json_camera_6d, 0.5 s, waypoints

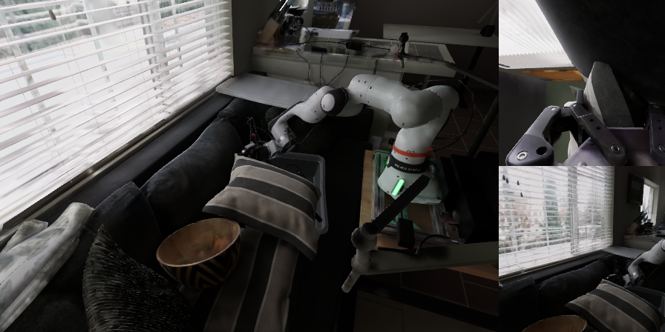R -49 -27 1456, -76 27 -59, -4 88 47, 60. Camera 1080, 0 -81 -59
{"arm": {"position": [-0.049, -0.027, 1.456], "rotation": [-0.644, -0.383, 0.662, -0.045, 0.883, 0.468], "gripper": 0.060}}

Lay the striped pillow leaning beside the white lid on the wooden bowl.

{"arm": {"position": [-0.053, -0.029, 1.457], "rotation": [-0.630, -0.390, 0.671, -0.047, 0.882, 0.468], "gripper": 0.019}}
